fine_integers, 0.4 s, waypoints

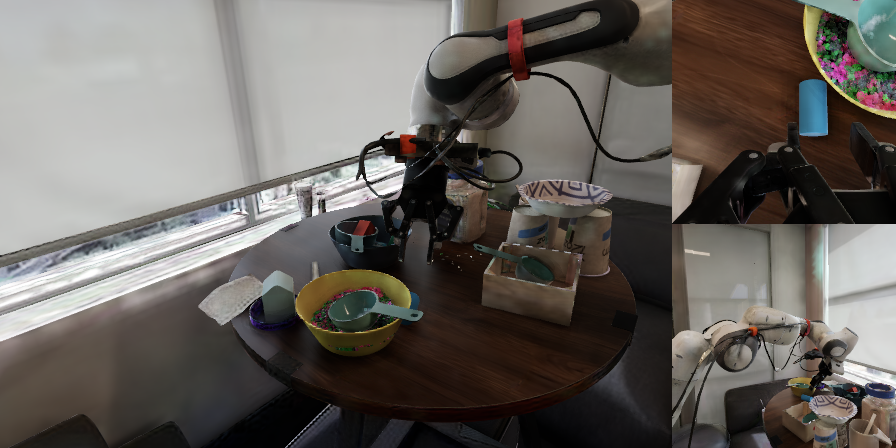R 649 123 89, -23 50 -83, 90 44 2, 43. Camera 300 616 401, 68 -62 -38, -69 -72 -7
64892,12295,8935,-13824,-22278,-4403,4291

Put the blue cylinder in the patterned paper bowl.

65576,11883,7229,-14299,-22026,-4277,4319
